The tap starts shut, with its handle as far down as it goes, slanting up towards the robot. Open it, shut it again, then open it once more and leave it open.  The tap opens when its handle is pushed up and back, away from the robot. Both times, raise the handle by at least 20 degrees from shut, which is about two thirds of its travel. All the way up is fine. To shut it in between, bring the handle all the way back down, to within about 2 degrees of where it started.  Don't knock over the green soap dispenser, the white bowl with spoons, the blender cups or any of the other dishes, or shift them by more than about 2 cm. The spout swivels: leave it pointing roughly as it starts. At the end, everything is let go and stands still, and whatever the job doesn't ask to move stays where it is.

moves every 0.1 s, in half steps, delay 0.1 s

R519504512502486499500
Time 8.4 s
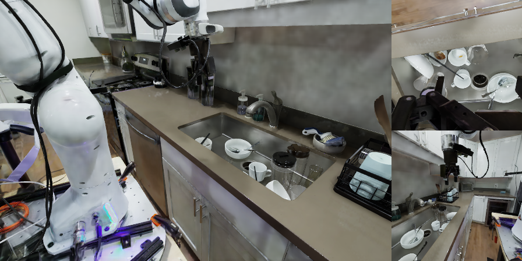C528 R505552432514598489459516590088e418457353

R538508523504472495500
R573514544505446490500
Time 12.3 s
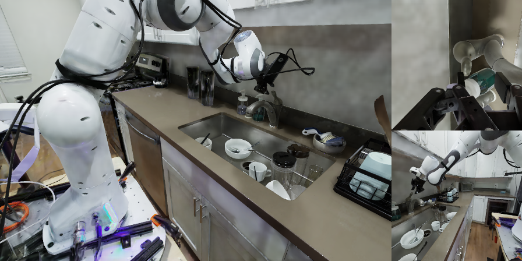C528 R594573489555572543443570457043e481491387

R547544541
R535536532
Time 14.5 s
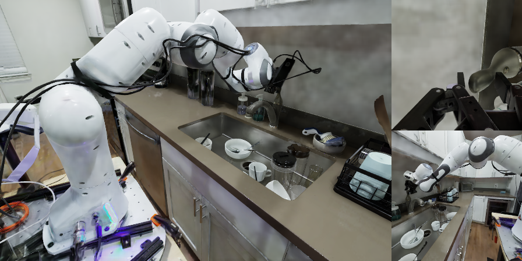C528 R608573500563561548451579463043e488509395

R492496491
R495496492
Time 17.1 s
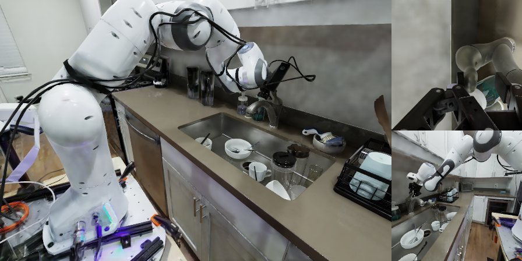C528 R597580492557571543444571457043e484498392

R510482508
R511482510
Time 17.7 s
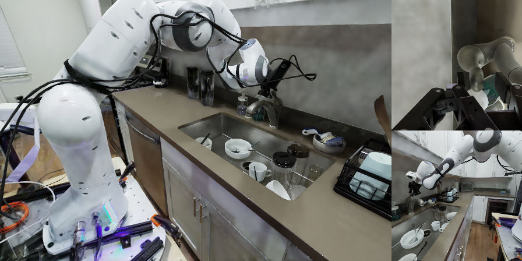C528 R598578492555572541442569457043e485498391

R505498504
R503500505
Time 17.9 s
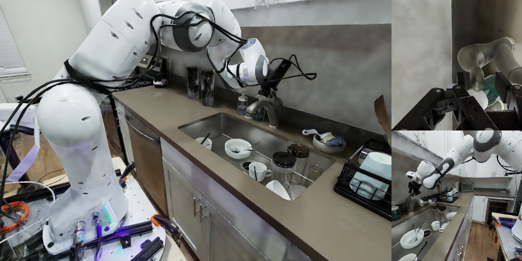C528 R598577492555572541442569456043e485498390

R503502505
R502504506
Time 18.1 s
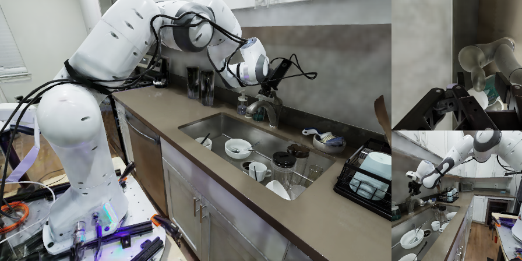C528 R598577493555572542442569456043e485498390

R502504506
R502504503
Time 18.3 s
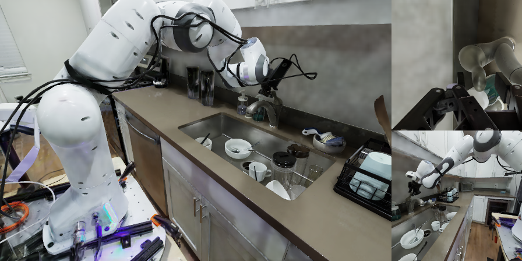C528 R598577493555573542442569456043e485499390

hold
hold
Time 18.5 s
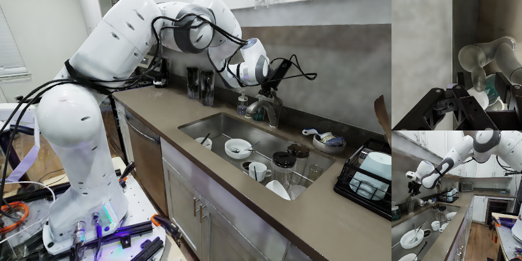C528 R599578493555573542442569456043e485499391

hold
hold
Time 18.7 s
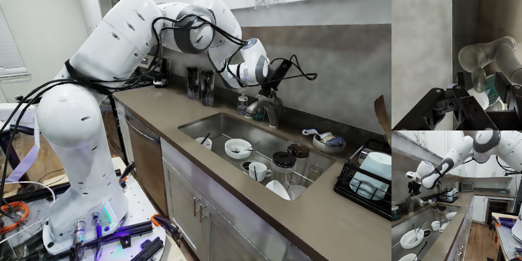C528 R599578493555572542442569457043e485499391

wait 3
R511486510502500496500
R523472518503500493500
R533466526507500488500
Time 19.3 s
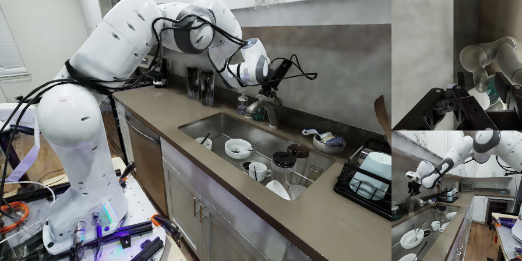C528 R600575494556571543443570457043e486500391

R539468532510500486500
R544476536513500483500
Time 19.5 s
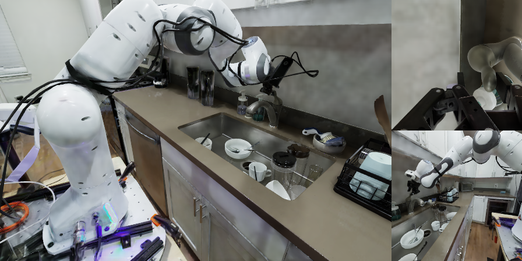C528 R601574495556570543444571458043e486501391

R552478540515500479500
R550484537514500481500
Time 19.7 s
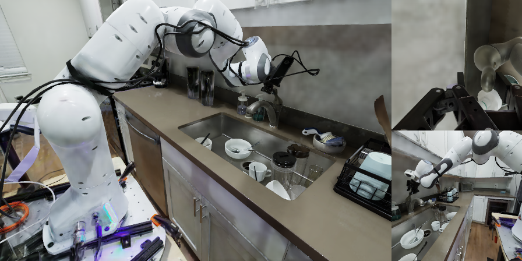C528 R604573497559567545447574459043e487504393

R542490533510502486500
R535490525510502489500
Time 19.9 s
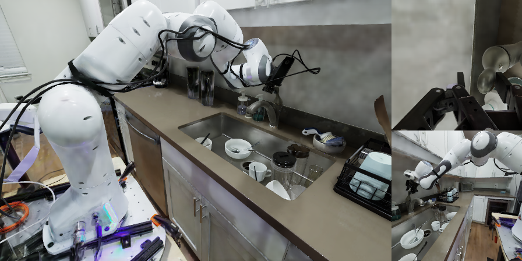C528 R606573499560565546448576460043e487506394

R527488521506502491500
R521488515507502493500
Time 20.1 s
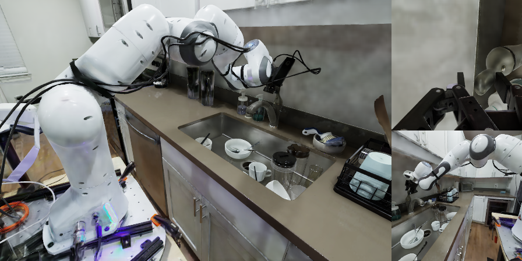C528 R607573500561564546449577461043e488508394

R517490513506502494500
R507486503504502495540
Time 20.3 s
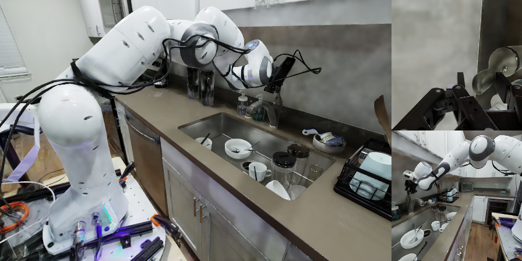C528 R608572500561564547449577461043e488508395

R496480498504502495540
R477468482502502496540
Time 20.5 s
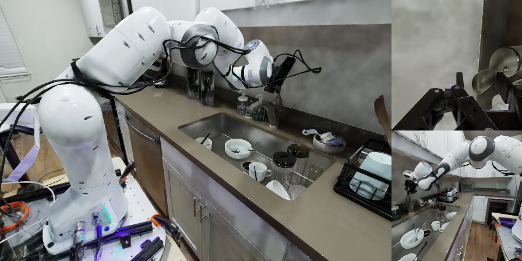C528 R608572501561563547450577461055e488509395

R457460466500502500533
R430462442498502504524
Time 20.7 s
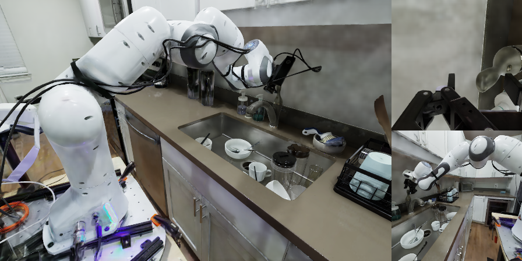C528 R607569501562562548451578462077e487506394

R407466421495504508515
R398478411494504509506
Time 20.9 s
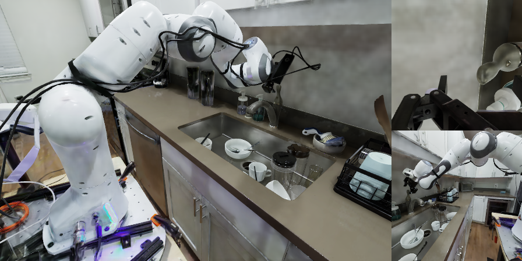C528 R604567499561563548450578462088e485501393

R396490407492504510500
R416496423494504509500
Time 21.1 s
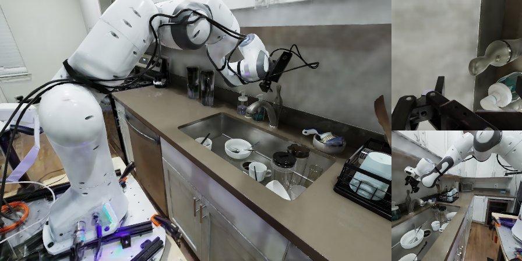C528 R599566495560564547449576460087e482495391

R436498441495504508500
R456498457
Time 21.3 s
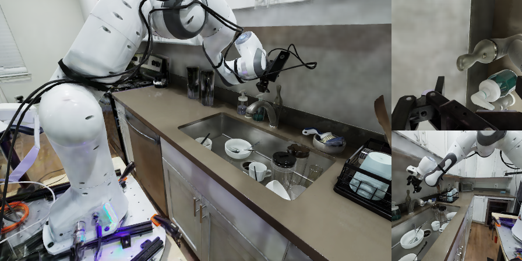C528 R594566491559567545447575459087e479490389

R468500468
R476500473
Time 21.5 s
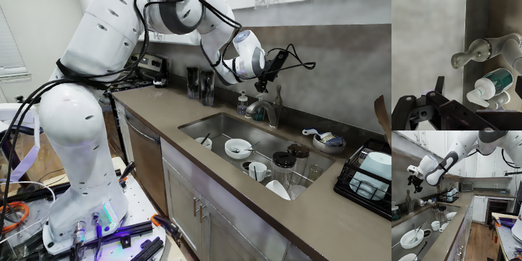C528 R593566490559567545447574459087e479489388

R479498475
R482498479
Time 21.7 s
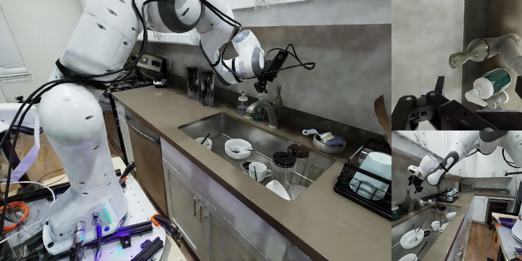C528 R592565489559567545447574460087e478487388

R485502484
R487506491
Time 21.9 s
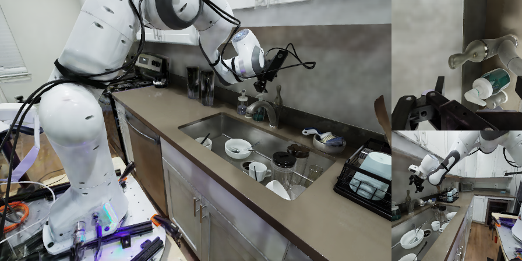C528 R592565487559567544446574460087e477486387

R493506497
R499506503
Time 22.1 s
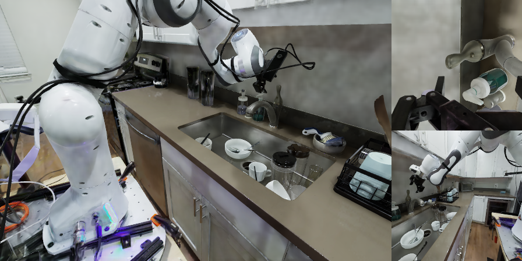C528 R590566487559568544446574460087e476485387

R503502505
R504500507
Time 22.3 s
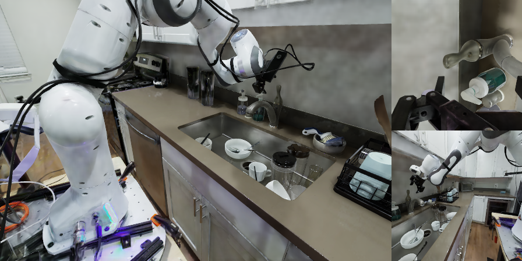C528 R590566486559568544446574460087e476485387

R504500507
R504500507
R505500504
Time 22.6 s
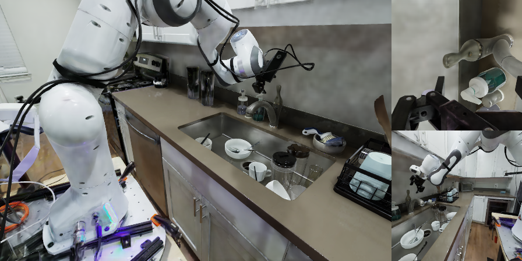C528 R590566487559568544446574460087e476485387

R505500504
R507500503
R507500503
R505500504
R505500504
R505502504
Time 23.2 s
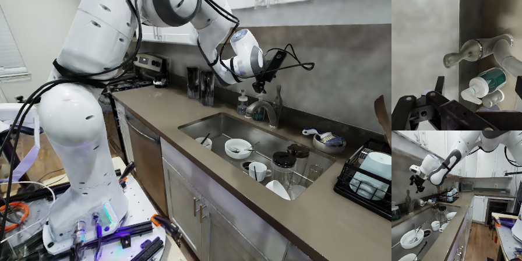C528 R590565487559567544446574460087e476485387

R505502504
R504504502
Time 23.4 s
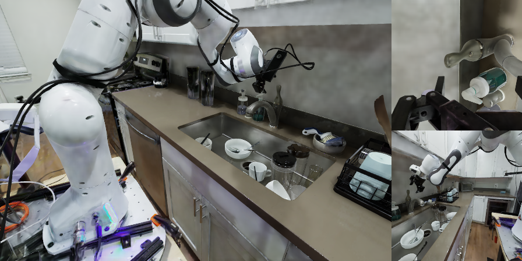C528 R590565487559567544446574460087e476485387

R502504503
hold
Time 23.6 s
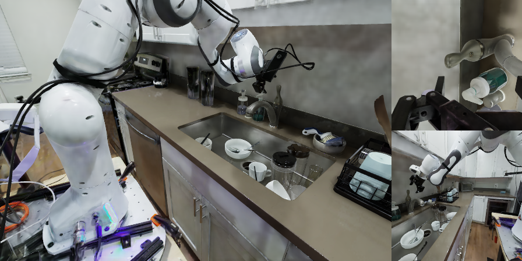C528 R591566487559567544446574460087e477486387

hold
hold
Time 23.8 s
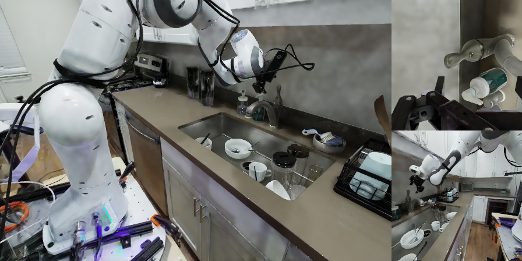C528 R591566487559567544446574460087e477486387

hold
hold
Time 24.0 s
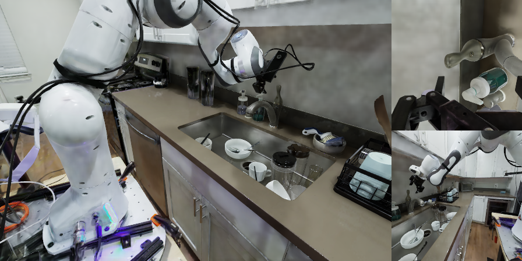C528 R591566487559567545446574460087e477486387

done
